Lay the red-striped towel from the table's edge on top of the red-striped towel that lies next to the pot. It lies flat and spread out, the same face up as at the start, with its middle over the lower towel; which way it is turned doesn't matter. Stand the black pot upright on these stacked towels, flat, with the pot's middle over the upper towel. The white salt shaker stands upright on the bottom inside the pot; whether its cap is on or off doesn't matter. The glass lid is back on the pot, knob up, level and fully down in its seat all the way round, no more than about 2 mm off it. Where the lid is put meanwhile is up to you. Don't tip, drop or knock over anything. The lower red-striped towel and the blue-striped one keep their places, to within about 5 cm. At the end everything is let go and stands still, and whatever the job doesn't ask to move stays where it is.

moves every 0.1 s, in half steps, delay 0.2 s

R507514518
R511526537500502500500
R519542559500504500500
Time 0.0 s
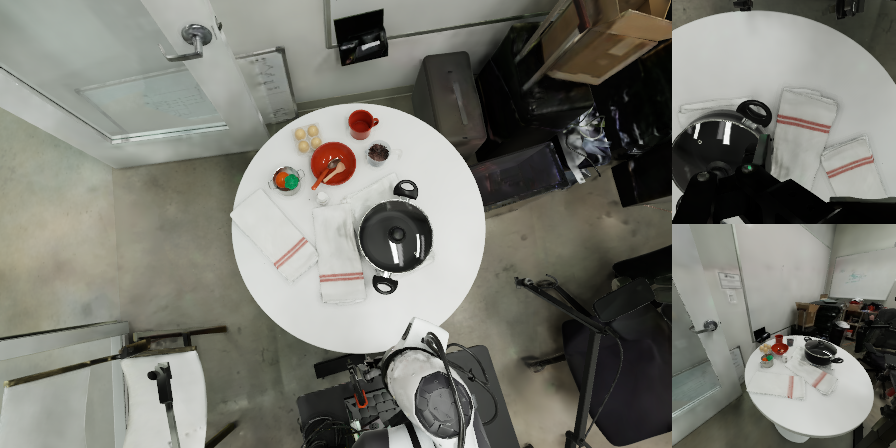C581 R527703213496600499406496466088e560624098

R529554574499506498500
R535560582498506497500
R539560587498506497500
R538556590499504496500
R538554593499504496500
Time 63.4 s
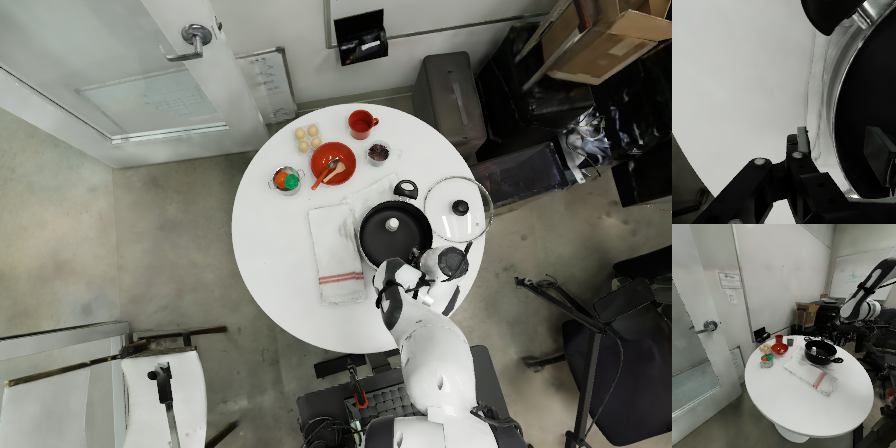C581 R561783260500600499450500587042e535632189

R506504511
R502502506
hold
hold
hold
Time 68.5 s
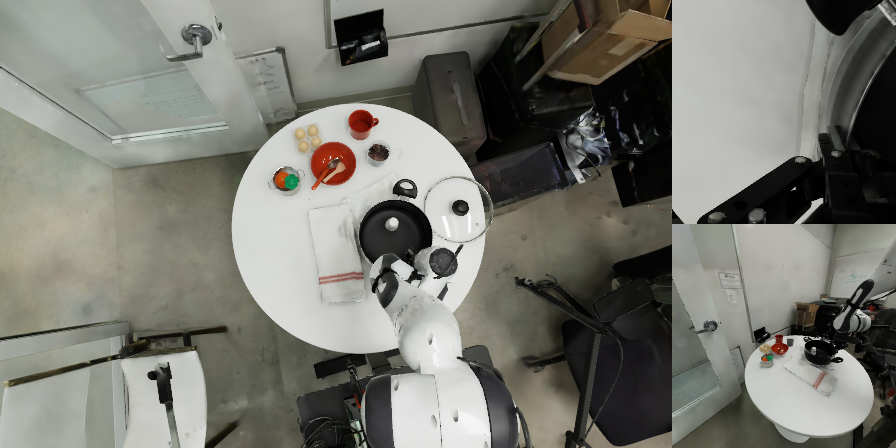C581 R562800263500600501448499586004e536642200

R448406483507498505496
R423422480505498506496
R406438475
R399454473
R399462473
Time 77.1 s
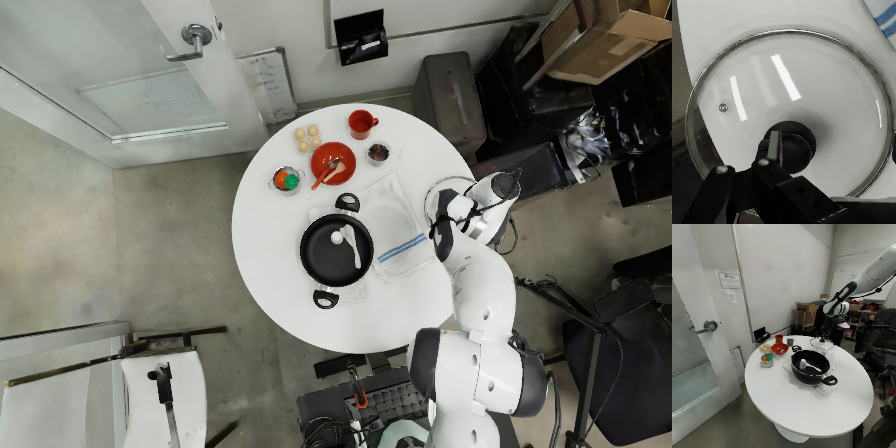C581 R598791306501600499403501523075e557664213

R530536548502488503500
R526534543502488503500
R521532537502490503500
R516530533502492503500
R514530530502492503500
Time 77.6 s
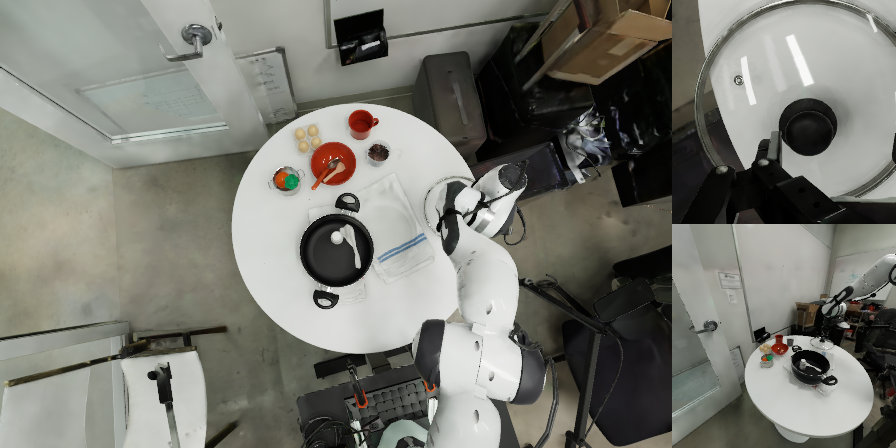C581 R603794311501600499402502518075e561671215

R512528528502492503500
R514528527502492503500
R512526524502494503500
R506526521504494505500
R501524517504496505500
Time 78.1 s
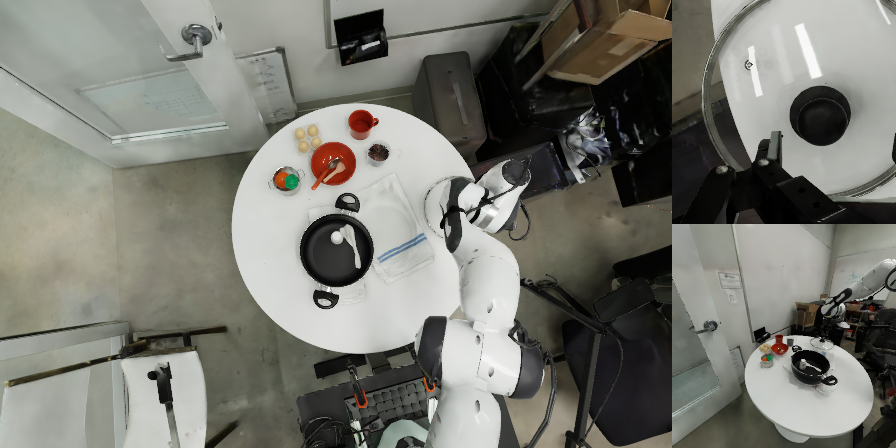C581 R606795313502600498401502515075e563675216

R498522514504496505500
R497520512
R496520511
R497518510
R501514507
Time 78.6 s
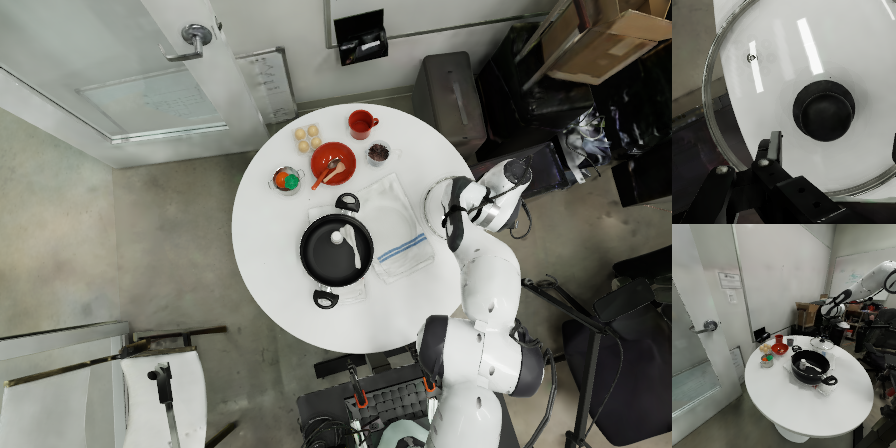C581 R606796315501600499401501513075e564678216

R502508506
R501502504
hold
hold
hold
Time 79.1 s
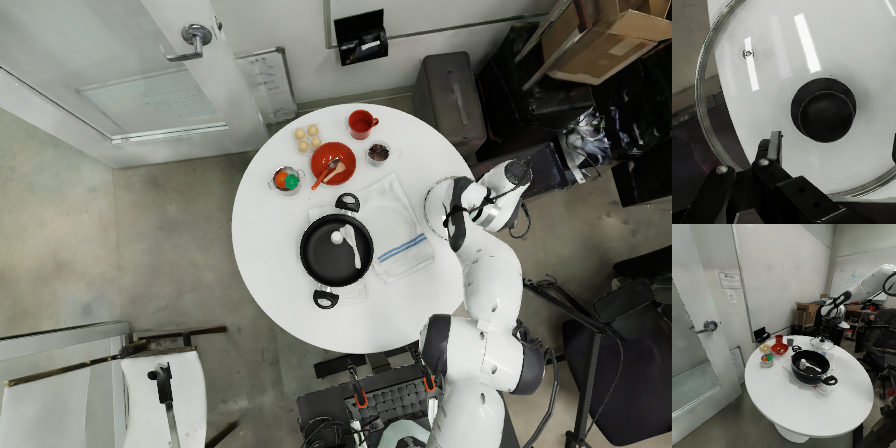C581 R607798316499600500401500513075e566680216

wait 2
R499516498
R499532498
R499546498
R501552502
R504550505
R505542509
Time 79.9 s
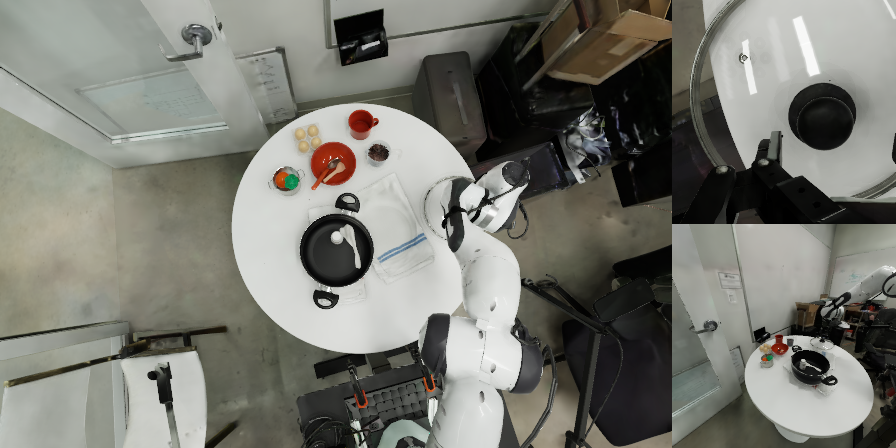C581 R606801315499600499401499512075e566682216

R505528509
R506522511
R506518511
R505520509
R505522509
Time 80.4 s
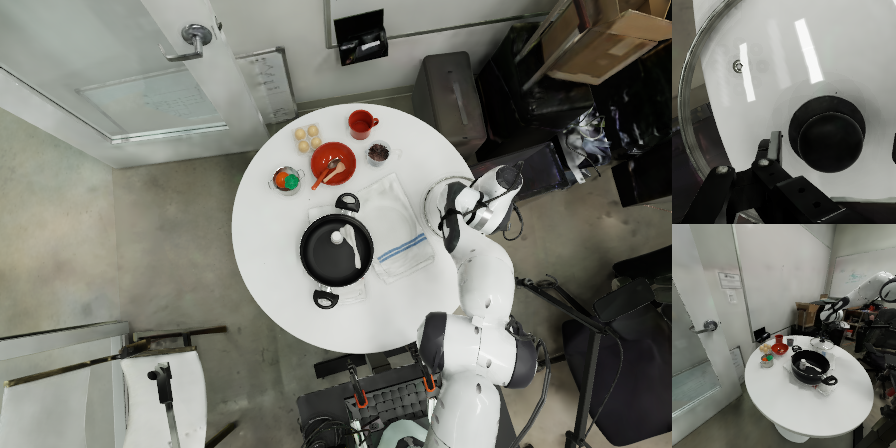C581 R606808314500600499401500512075e566687217

R503524508
R502518509
R502512509
R503506510
R505504509
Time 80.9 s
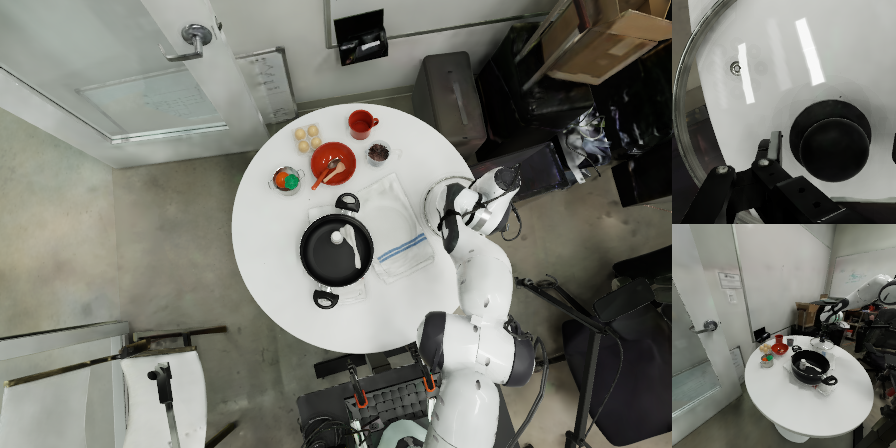C581 R606811314500600499401500512075e567689217

R503504508
R504504505
R502504503
hold
hold
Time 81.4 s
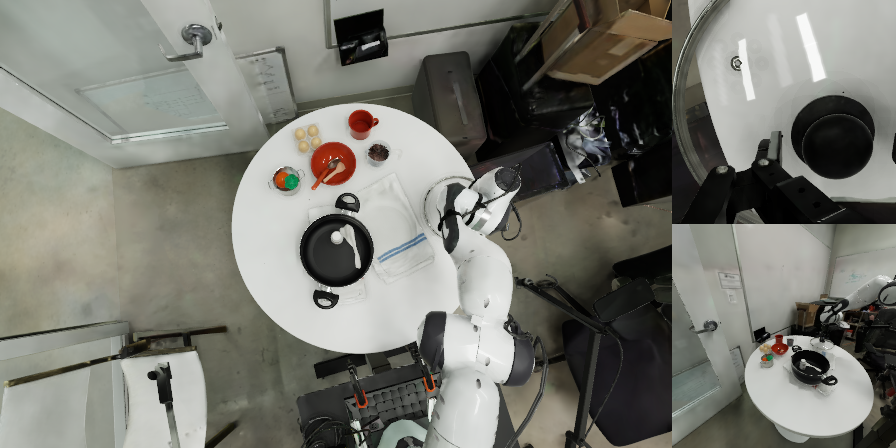C581 R607811315500600500401500512075e567690217

hold
hold
hold
hold
hold
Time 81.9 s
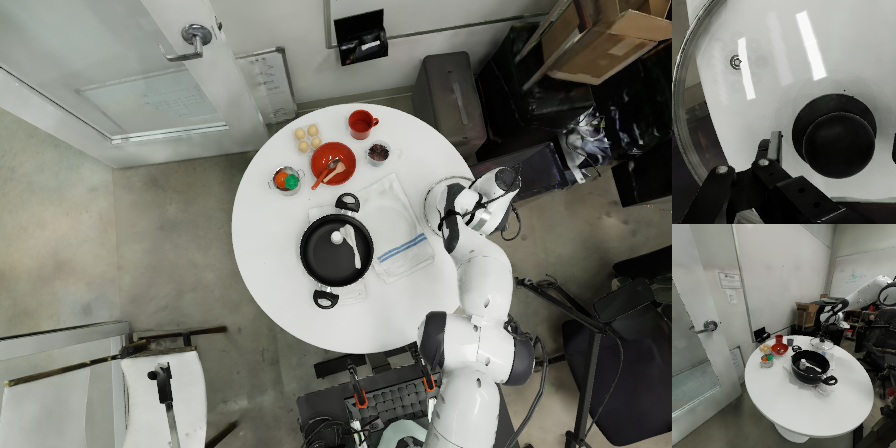C581 R607811316500600500401500513075e567691217

R499500498497500500460
R499500498497500500460
R499500498497500500460
R498500497497500500460
R499500496497500500460
R499500496497500500460
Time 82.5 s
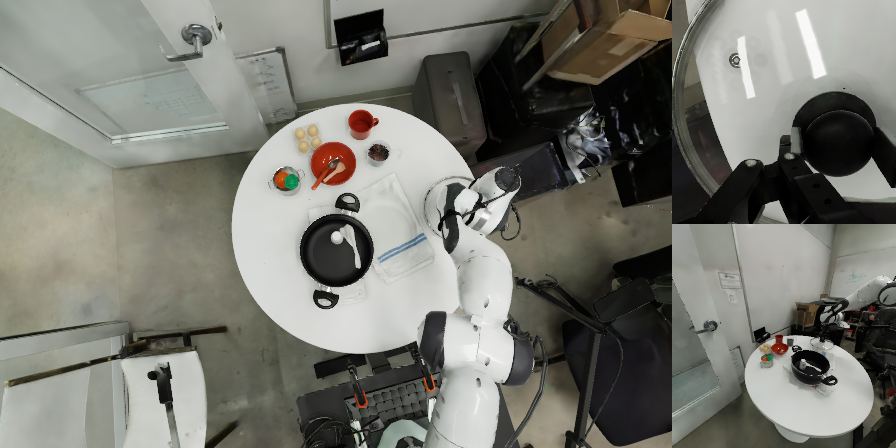C581 R607811316500600500401500513046e567691217

R499500496497500500460
R499500496497500500460
R499500496
R499500496
hold
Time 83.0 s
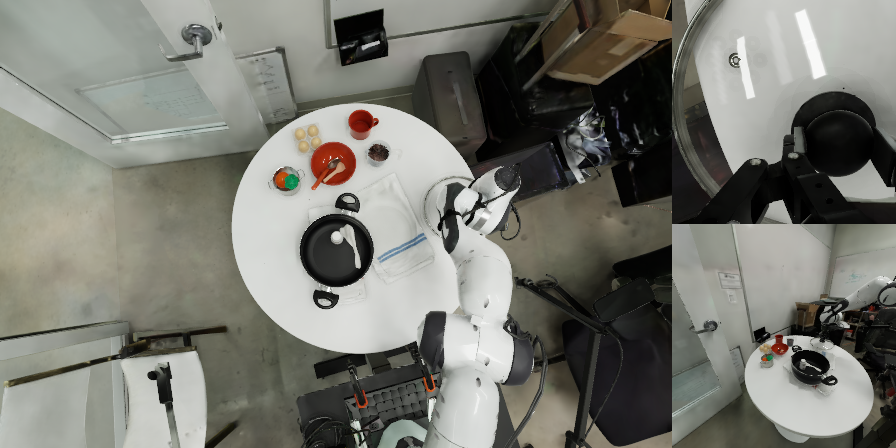C581 R607811316500600500401500513046e567691217

hold
R500474497500498500490
R500450497500494500490
R487406493500490500490
R472366487500486500490
R453332479500482500490
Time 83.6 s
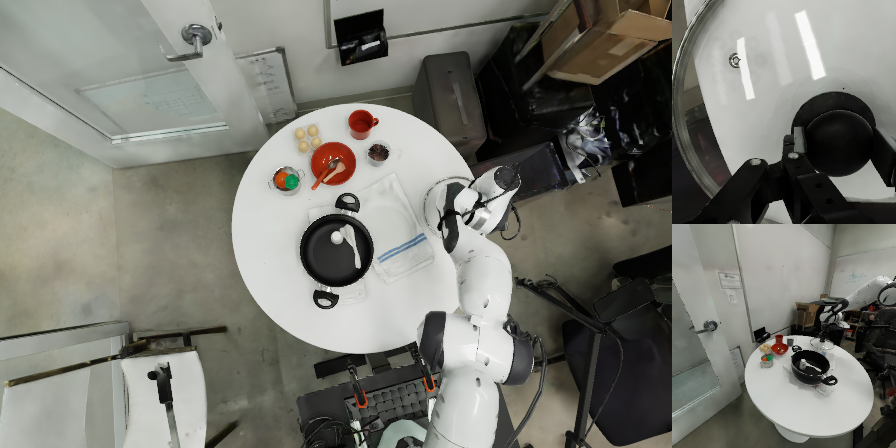C581 R606810316500600499401500512047e566688217

R457356475501486502490
R449352464500484503490
R440364453500484503490
R431366445498482501490
R418384442501482502490
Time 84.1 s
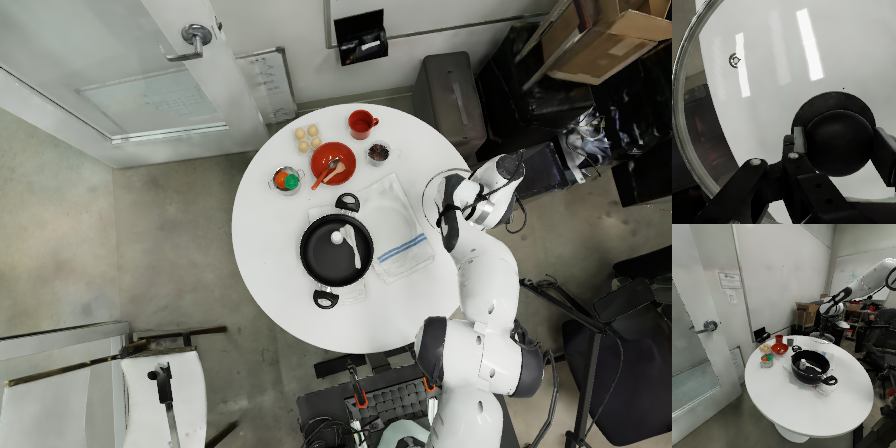C581 R600791317501600500400501506047e562674215

R411400440501482502490
R407428438501482502490
R407448441503484500490
R409462447506484501490
R410470451507486499490
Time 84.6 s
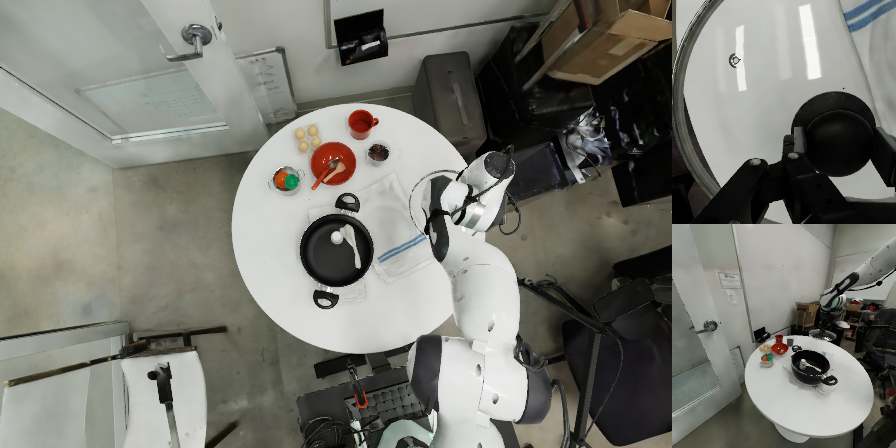C581 R583777309500600496400500498047e554656210

R410472454508486501490
R409470457510488500490
R408468458510488500490
R405466461511490501490
R405464461511490501490
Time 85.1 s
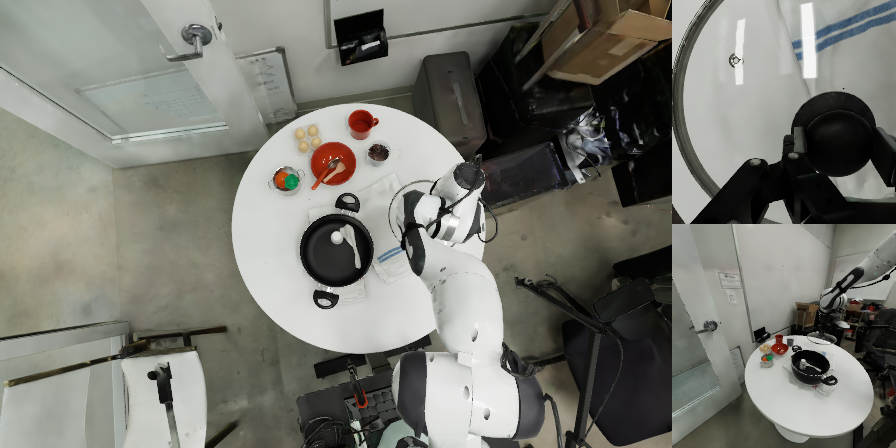C581 R567778301501600495401500490047e547649205

R406464462510490503490
R406464462510488503490
R407466464510488503490
R406466465511490501490
R406466465511490501490
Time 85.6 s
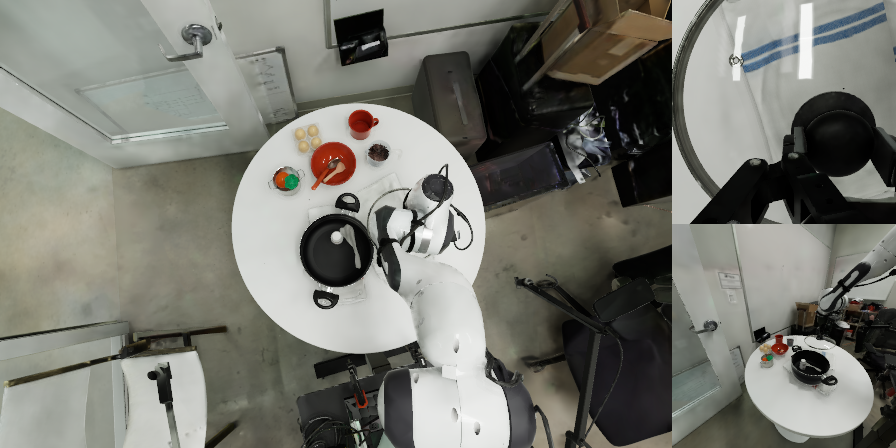C581 R551778295500600495401500484047e542644202

R406466465511490501490
R406466465511490501490
R407466464510490503490
R407466464511488504490
R407466467511488504490
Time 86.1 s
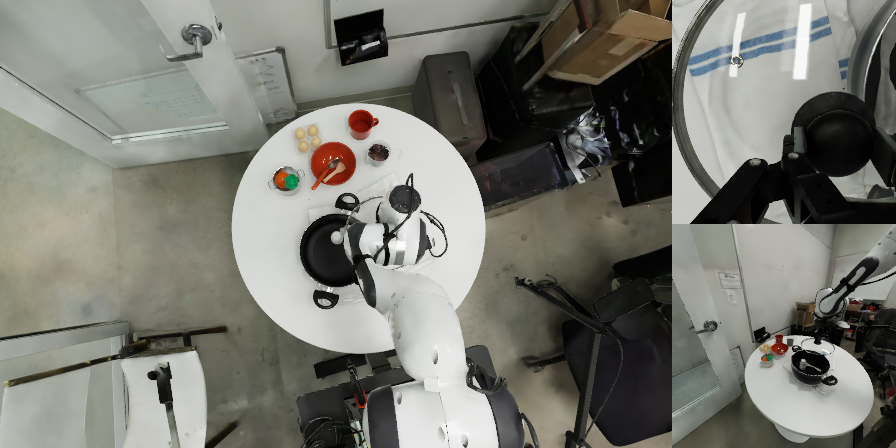C581 R534778289501600495402500479047e536641198

R407466467511488504490
R407468467510490503490
R411468469511490504490
R434468478511492504490
R442466482511494504490
